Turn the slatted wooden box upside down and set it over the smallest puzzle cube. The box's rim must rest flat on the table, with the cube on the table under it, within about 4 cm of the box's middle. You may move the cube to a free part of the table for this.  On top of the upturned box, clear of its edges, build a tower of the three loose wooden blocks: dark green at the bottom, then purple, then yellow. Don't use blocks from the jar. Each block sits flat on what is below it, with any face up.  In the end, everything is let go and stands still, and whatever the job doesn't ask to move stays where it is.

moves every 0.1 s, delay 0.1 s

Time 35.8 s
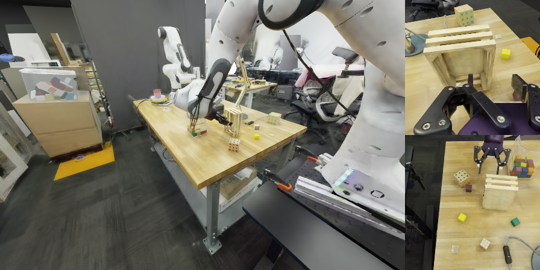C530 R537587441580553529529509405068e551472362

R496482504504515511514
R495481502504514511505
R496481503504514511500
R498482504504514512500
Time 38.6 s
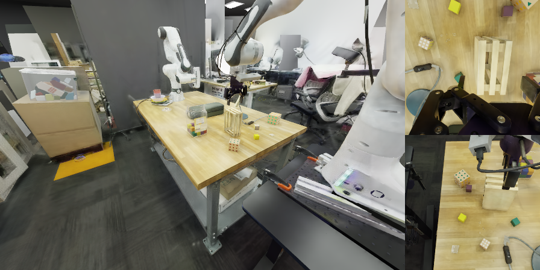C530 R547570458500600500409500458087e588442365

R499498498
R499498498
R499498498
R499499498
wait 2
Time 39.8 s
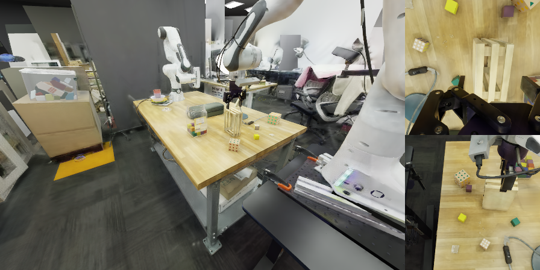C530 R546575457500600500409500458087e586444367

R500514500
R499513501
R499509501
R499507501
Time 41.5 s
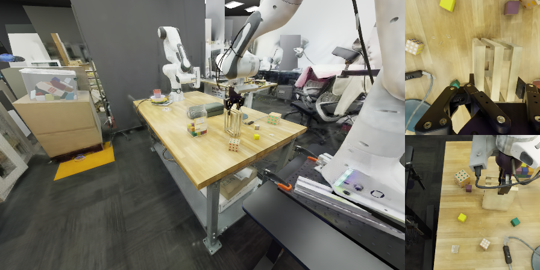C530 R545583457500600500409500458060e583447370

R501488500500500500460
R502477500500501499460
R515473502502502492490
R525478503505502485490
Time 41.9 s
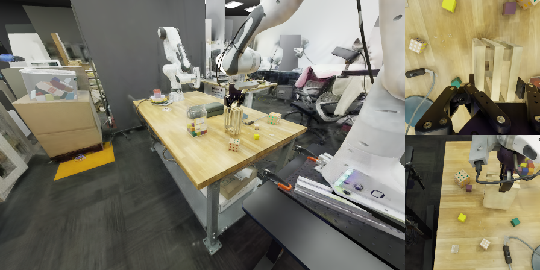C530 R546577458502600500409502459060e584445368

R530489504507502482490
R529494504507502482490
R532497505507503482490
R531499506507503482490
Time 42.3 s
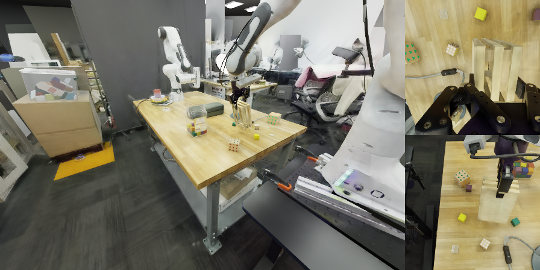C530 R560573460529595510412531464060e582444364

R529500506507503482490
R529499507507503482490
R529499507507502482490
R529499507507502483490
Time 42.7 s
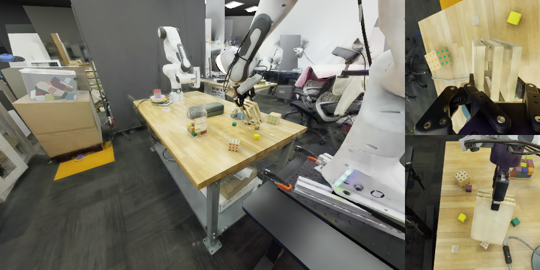C530 R571573462550585516420553470060e577447363

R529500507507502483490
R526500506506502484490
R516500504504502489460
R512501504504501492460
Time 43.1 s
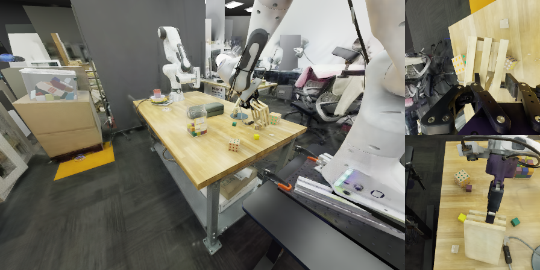C530 R583575464570569521435573478038e569452363

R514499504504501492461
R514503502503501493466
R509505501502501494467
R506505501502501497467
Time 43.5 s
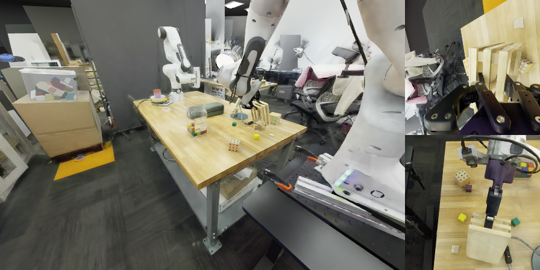C530 R587574465576561522442579482033e566455364

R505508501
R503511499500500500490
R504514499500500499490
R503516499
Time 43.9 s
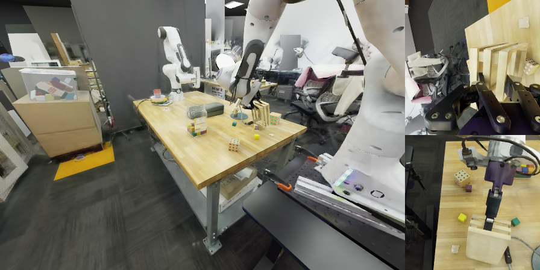C530 R588574466578558523444581483031e564457364

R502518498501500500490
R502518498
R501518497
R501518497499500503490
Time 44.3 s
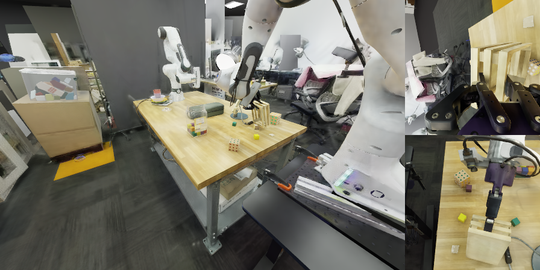C530 R589574466580555524447583484030e563458364

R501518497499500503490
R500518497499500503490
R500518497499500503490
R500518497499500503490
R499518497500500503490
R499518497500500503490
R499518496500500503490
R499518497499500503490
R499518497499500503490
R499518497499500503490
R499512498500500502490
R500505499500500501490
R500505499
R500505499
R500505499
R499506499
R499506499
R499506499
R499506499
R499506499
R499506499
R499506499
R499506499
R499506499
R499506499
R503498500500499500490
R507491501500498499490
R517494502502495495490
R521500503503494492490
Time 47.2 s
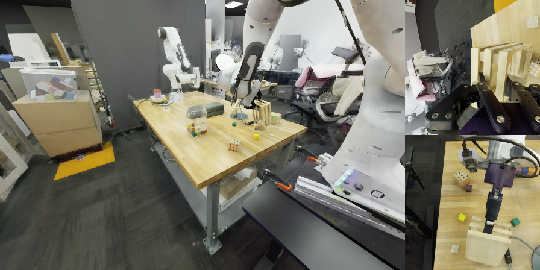C530 R592572467581554525449584483030e563458364

R517506502503495493490
R508507503502497495490
R504506503502498497490
R504508502502499497490
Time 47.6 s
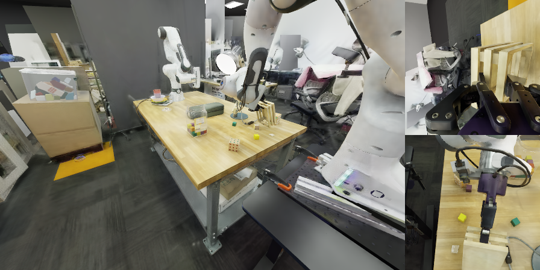C530 R598575468583546531457589482030e561460363

R503507502502499497490
R500504502
R499504502
R500505501501499498490
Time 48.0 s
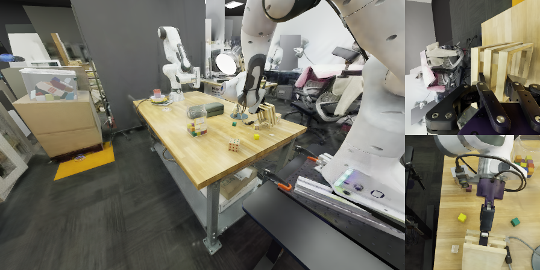C530 R598578468584543532460590483030e558464364

R501506501
R500504501
hold
R500498502
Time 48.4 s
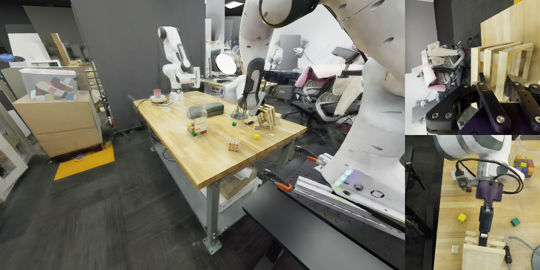C530 R599580468585542533462591483030e556466365

R500498501
R500498501
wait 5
R497501501502501496490
R494502502503501493490
R489506500504500490490
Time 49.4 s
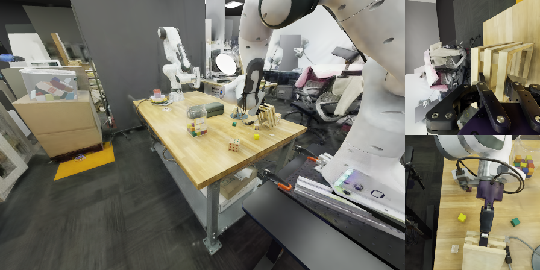C530 R598580469586538534465592485030e555468364

R489508496504500492490
R493505496502501494490
R495505498501501496490
R496505500501501496490
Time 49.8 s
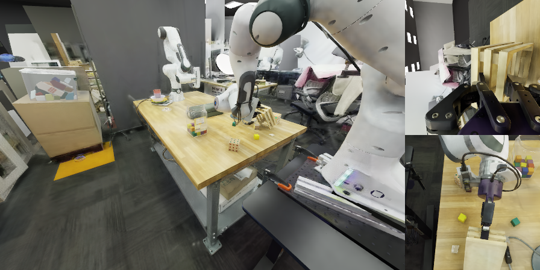C530 R594582467590527535475596490030e549476363

R495507499502500496490
R495506498502500497490
R496505498501500497490
R497505498501501497490
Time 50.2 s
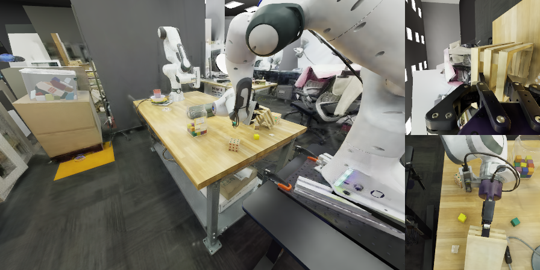C530 R593583467591521536480598492030e547481363

R498505499
R499504500
hold
hold
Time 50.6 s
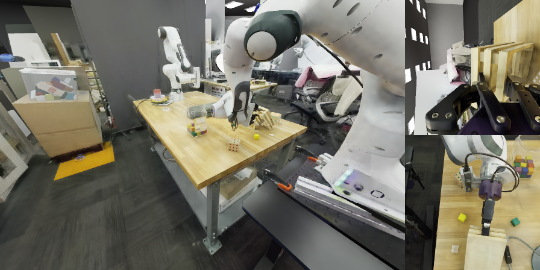C530 R592584467591519536483598493030e546483363

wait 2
R499501499499500500540
R498501499499500500540
R497501499500500501540
R497501499500500500540
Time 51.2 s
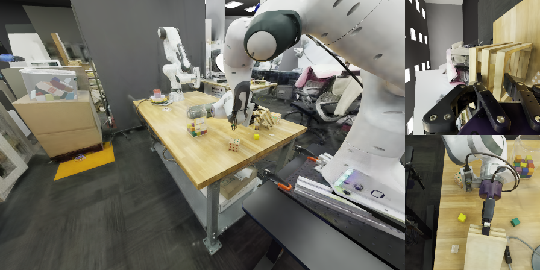C530 R591585466591519536482598492042e546483363

R497501498500500500540
R497501498500500500531
R498500499500500500521
R499499499500500499512
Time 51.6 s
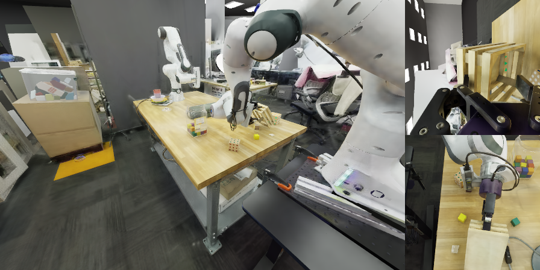C530 R590585466591520536482598492080e546483363

hold
hold
hold
hold
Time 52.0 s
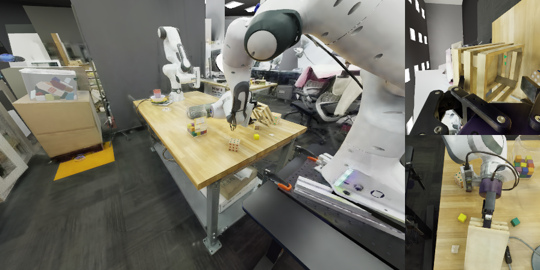C530 R590585466591519536482598492087e546483363

R504500502500499500460
R507500503500498500460
R506500503500498501460
R502500500500499501467
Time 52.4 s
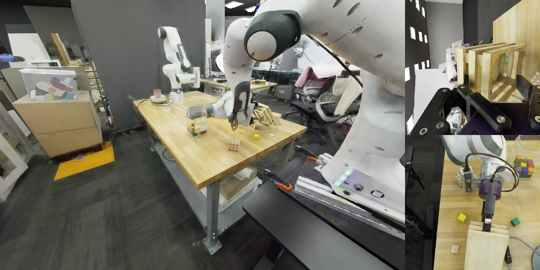C530 R592585467591519537482598492065e546483363

R497501498500500502477
R496503497499500504487
R494505496498500506500
R494504496497500507500
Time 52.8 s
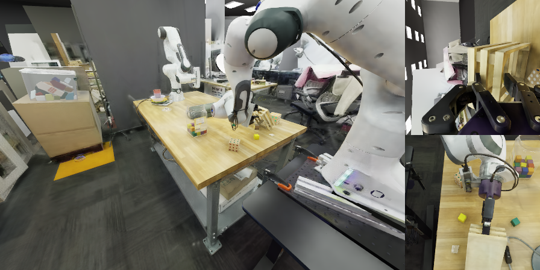C530 R590586466590523537479597491041e547482362

R494505496497500506500
R495505496497500505500
R495506496498500505500
R495505497498501505500
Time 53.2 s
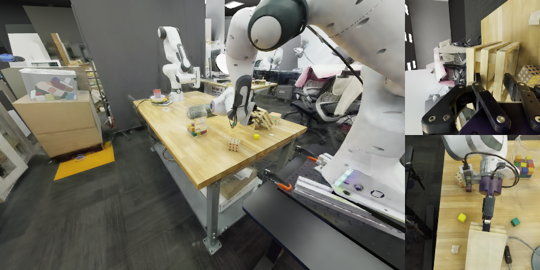C530 R587588465588532536471595488041e549477363

R495505497498501506500
R496504497498500505500
R498502498498500503500
R501501498
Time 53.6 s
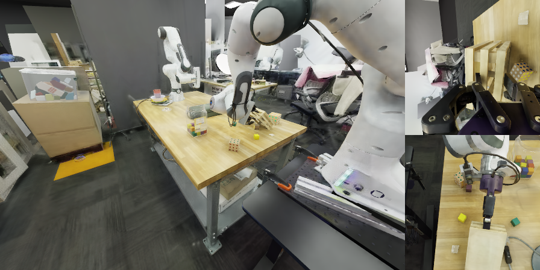C530 R586589464586538535465593485041e550475363

hold
hold
hold
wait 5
R500500500500500500540
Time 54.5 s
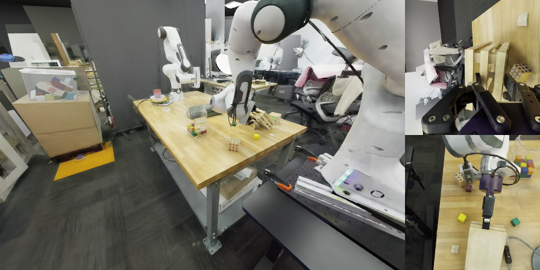C530 R586589464586538535465592485041e551475364

R500500500500500500540
R500500500500500500540
R500500500500500500534
R500500500500500500524
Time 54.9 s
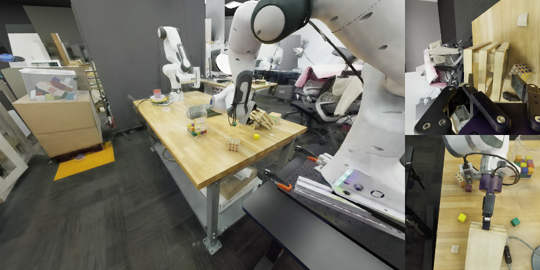C530 R586589464586538535465592485067e551475364

R500500500500500500515
R500500500500500500506
hold
hold
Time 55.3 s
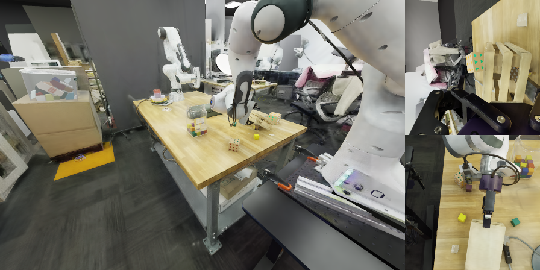C530 R586589464586538534465592485087e551474364

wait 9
R498504499499499502500
R497508499498499505500
R497513498497500508500
R498515499497500509500
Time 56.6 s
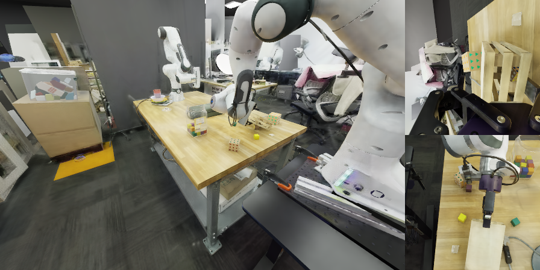C530 R585592464583543535460590483087e551474364

R498518499496500508500
R498518498496500508500
R497517498497500507500
R497515498498500505500
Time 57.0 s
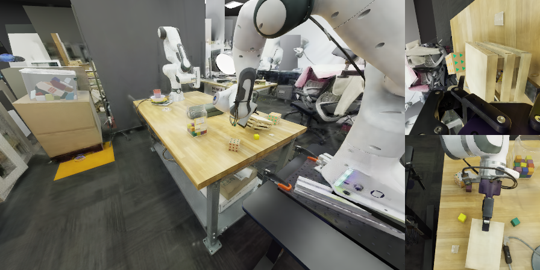C530 R583599463576556532448583478087e554472368

R498513498
R497512499
R498511500
R498511500
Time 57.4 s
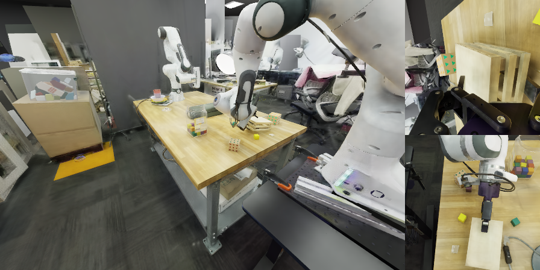C530 R583604462576558531447582478087e554474369

R497506500
R496502500
R492500498
R489499496
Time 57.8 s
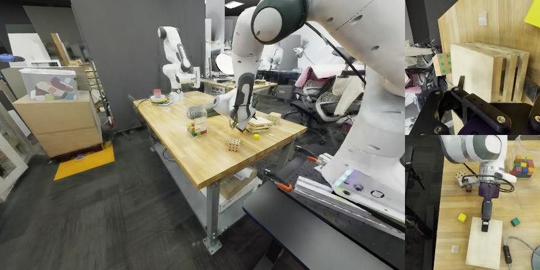C530 R581606462575558531447582478087e553475369

R484499493
R482499492
R488493494
R495486498
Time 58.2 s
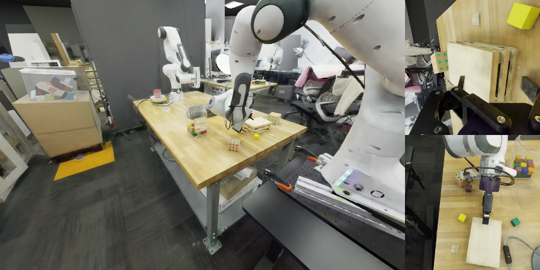C530 R575605459575558532447582478087e553475367

R499474500
R499467499
R499462498
R500462498
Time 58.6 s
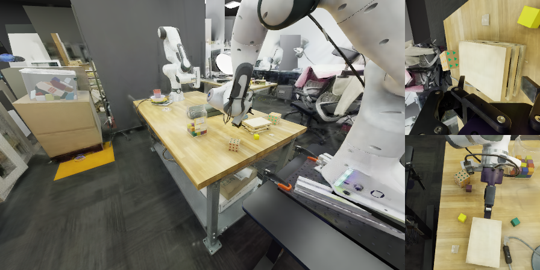C530 R573594459575558531446582478087e555468365

R502479499
R502494499
R502504500
R499502501
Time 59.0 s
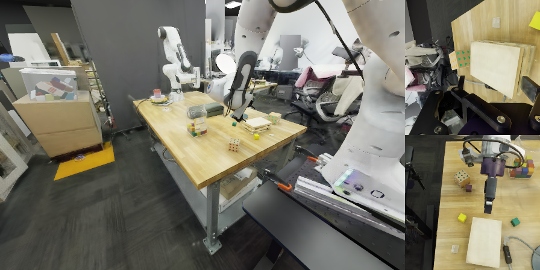C530 R574587459576558531447582478087e558462362

R499499501
hold
hold
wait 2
R497503506497496506463
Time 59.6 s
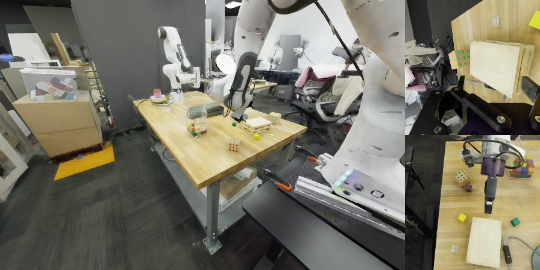C530 R574587459576558531447582478087e559462363

R493507512494491512463
R495507514493489515465
R496507513493490514475
R491508511493490513485
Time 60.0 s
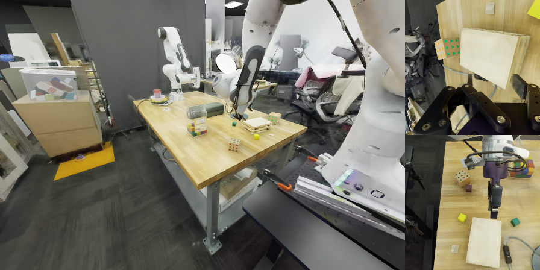C530 R571589464561571535438570465060e564458365

R490508512494490514495
R492508512493490514500
R493508511493490514500
R491507512493491514500
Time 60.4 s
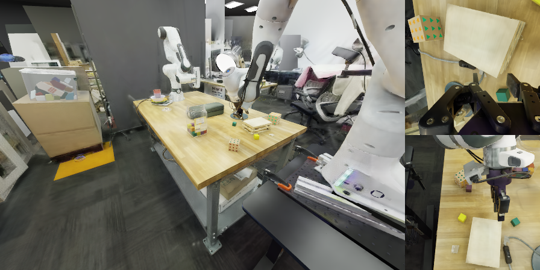C530 R568592469541584535433554449049e573455371

R491507511493490514500
R491507512493490514500
R491507513493490515500
R490507513493490515500
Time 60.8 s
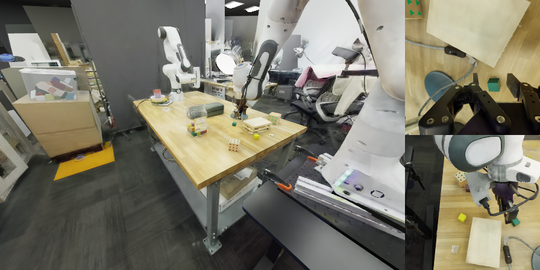C530 R564595474518593531433535435049e583454380

R490506513493490514500
R493504508495494508500
R493503507496495508500
R490503506496494508500
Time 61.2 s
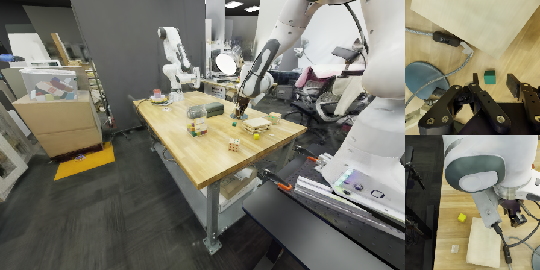C530 R562598478500597524437518425049e597456389

R494503510496494510500
R499502508498497505500
R495501504498497505500
R492500503497496505500
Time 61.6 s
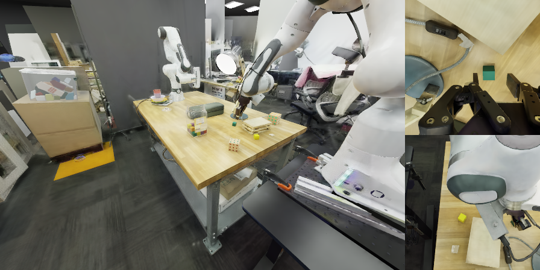C530 R560599481489597519441509420049e606460394

R497502508496495507500
R499502509497495507500
R495501506498496506500
R495499503499499503500
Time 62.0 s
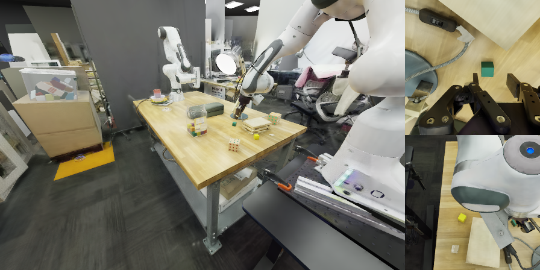C530 R559600483480597514446501416049e612463397

R498498502
R498498501
hold
hold
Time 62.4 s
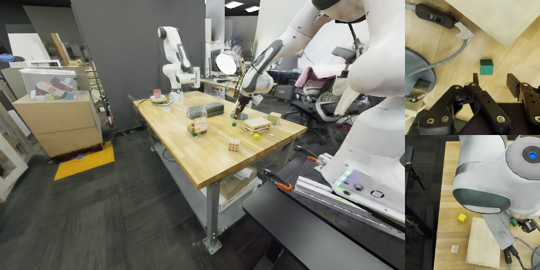C530 R558600483478597513446499416049e613464398

hold
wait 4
R498510502
R497519504
R497518505
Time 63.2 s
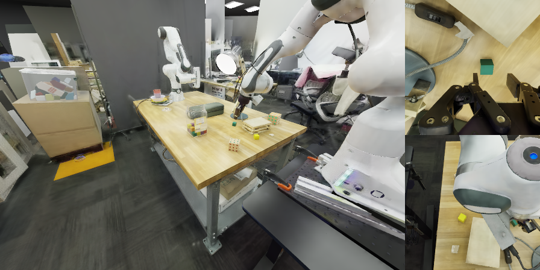C530 R558602483478597513446499416049e613464398

R498514505
R499511503
R498514503500499500500
R497513504
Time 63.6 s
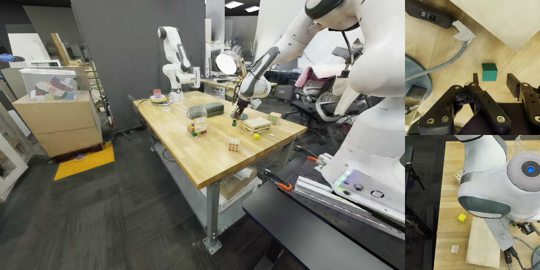C530 R557608484478597513447499416049e612469401

R499508504
R499507502
R498508502
R498509502
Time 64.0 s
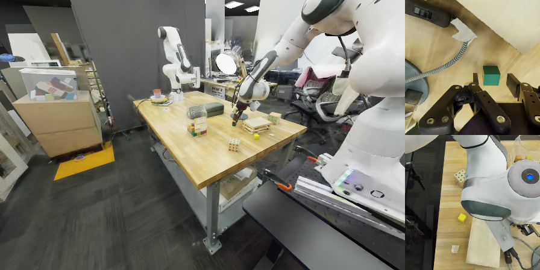C530 R556612485477597512447498415049e611472403

R499508503
R500504502
R500502502
hold
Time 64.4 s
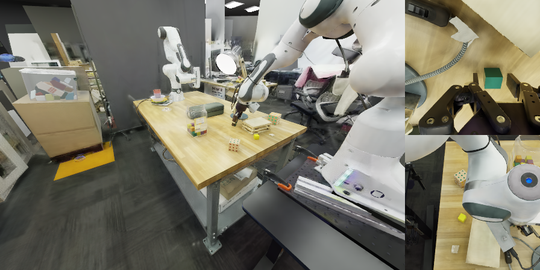C530 R555614486477597513447499415049e611474404

hold
hold
hold
hold
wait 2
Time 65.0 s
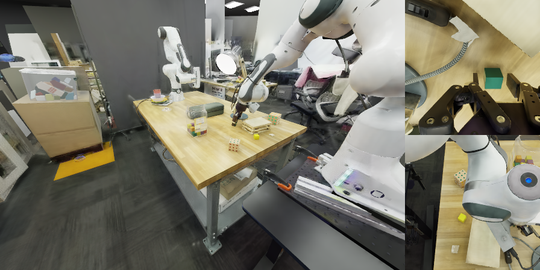C530 R555614486477597513447499415049e610474404

hold
R500500500500500500460
R500500500500500500460
R500500500500500500460
R500500500500500500463
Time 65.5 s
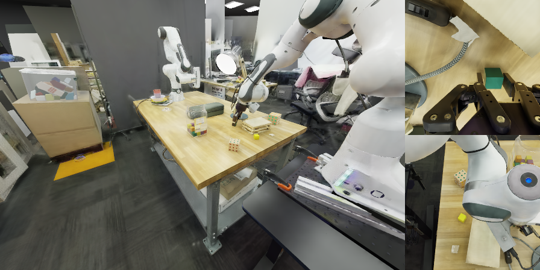C530 R555614486477597513447499415032e610475404

R500499500500500500473
R500499500500500500474
R500489500500500500474
R500478499500500500474
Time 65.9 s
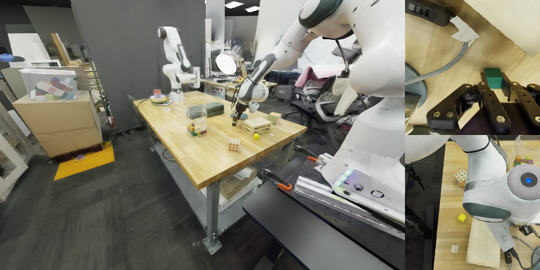C530 R555614486477597513447499415026e611473403

R505463495500502499490
R510456492499505500490
R522462485499511500490
R531472480499515500490
